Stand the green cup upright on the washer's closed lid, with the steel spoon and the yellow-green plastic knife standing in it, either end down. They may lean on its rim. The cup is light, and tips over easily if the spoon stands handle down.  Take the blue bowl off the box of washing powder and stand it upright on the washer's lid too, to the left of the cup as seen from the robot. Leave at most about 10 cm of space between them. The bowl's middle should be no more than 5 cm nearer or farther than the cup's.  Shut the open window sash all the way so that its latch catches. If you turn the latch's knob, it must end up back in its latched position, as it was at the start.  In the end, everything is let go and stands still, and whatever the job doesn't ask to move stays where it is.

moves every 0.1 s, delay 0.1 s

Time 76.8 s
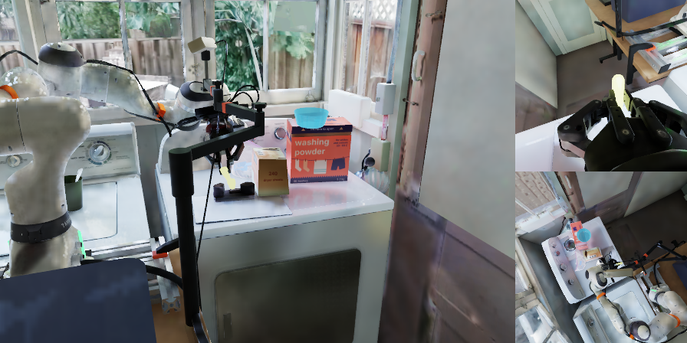C520 R475601534514557419402520497021e364538534

R466483496493497498490
R464483497494497498490
R462482497493496498490
R458480498493495498490
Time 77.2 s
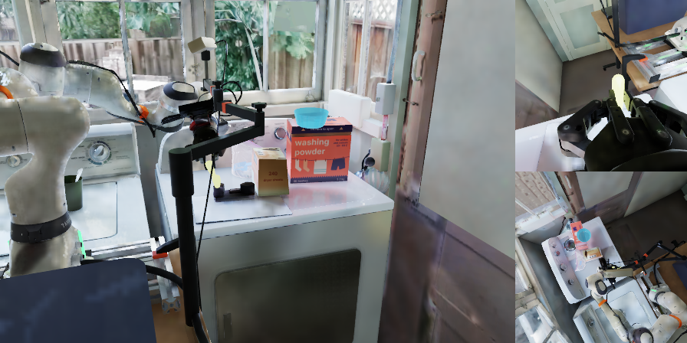C520 R464598535520550416403520489021e353538530

R466483498494497498490
R464483499495496498490
R462483499494496498490
R458481500493495498490
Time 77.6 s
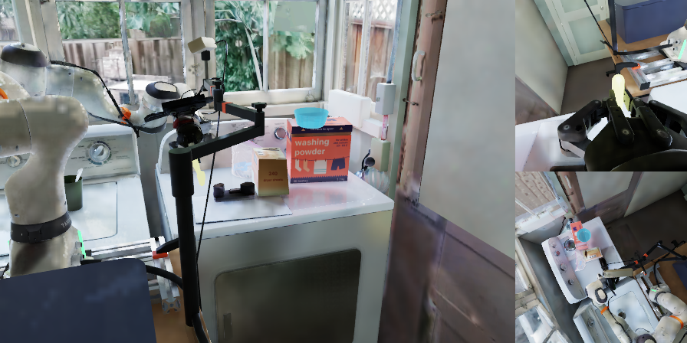C520 R453594536526544414404520482021e343538526

R466484499495496499490
R465484501495495499490
R463483501495495499490
R459481501494494499490
